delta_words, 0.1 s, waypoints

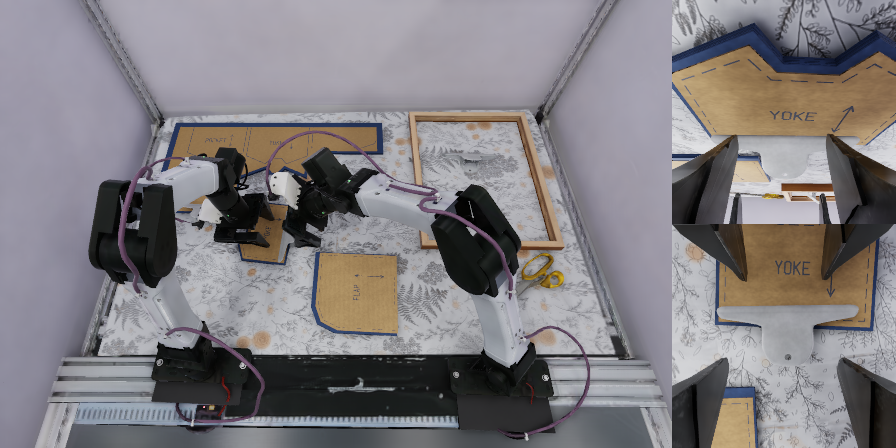R -103 782 436, -72 70 5, 8 1 100, 87. L -192 824 445, 17 98 -3, 9 2 100, 69. Camera 855, -2 87 49, 100 2 0

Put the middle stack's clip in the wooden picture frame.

R left 13 down 43 away 5 tipaway 1 cw 1 open 1 L down 8 tipaway 0 open 1
